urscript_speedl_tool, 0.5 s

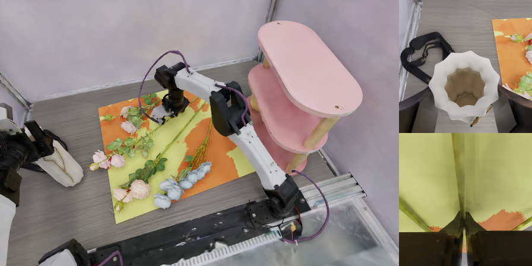R -83 722 619, -10 99 8, -77 -13 63, 2. L -472 520 334, -28 38 88, 95 -2 31, 62. Camera 736, 0 82 57, 100 0 0

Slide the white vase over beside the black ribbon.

speedl(in_tool([0.000, 0.000, -0.001, 0.00, 0.01, 0.00]), a=5) # right
rq_move(255) # right
speedl(in_tool([-0.023, 0.002, -0.007, 0.00, 0.01, 0.01]), a=5) # left
rq_move(191) # left
